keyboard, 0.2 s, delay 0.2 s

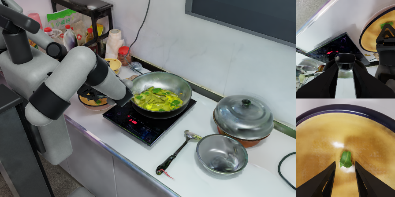R -251 911 1094, -35 94 4, 60 19 78, 40. L -228 760 931, 45 88 15, -30 0 95, 28. Camera 949, 1 64 77, 100 -1 0

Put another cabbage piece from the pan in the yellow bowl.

R> a1 s1 L> x28
